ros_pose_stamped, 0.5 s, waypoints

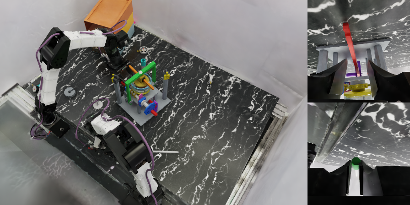R 105 -106 51, 15 -33 -93, 83 55 -6, 16. L 383 147 69, 4 -30 -95, 98 -19 10, 43. Camera -167 -423 1105, 42 31 -85, 60 -80 1
right_pose: {position: {x: 0.1050, y: -0.1059, z: 0.0510}, orientation: {x: 0.463, y: 0.868, z: -0.110, w: 0.146}}
right_gripper: {position: 0.0157}
left_pose: {position: {x: 0.3832, y: 0.1467, z: 0.0693}, orientation: {x: 0.766, y: 0.624, z: -0.079, w: 0.130}}
left_gripper: {position: 0.0432}

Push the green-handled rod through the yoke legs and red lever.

right_pose: {position: {x: 0.0543, y: 0.0378, z: 0.0543}, orientation: {x: 0.176, y: 0.972, z: -0.036, w: 0.151}}
right_gripper: {position: 0.0000}
left_pose: {position: {x: 0.3722, y: 0.1505, z: 0.0645}, orientation: {x: 0.749, y: 0.650, z: -0.092, w: 0.088}}
left_gripper: {position: 0.0424}
